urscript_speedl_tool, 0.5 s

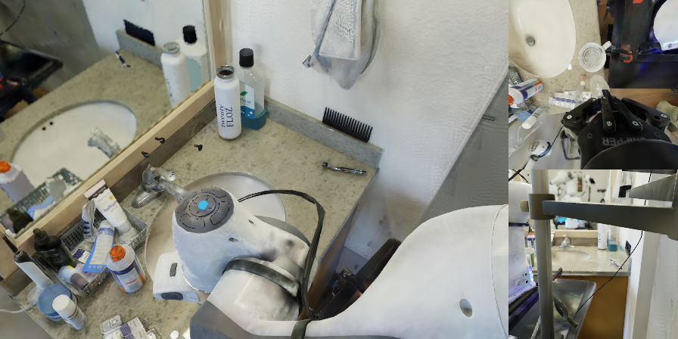R -51 721 242, 2 100 -4, 71 -4 -70, 4. Camera 942, 0 77 64, 100 0 0

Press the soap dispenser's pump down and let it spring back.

speedl(in_tool([-0.032, 0.005, 0.004, 0.05, 0.04, 0.01]), a=5)
rq_move(255)
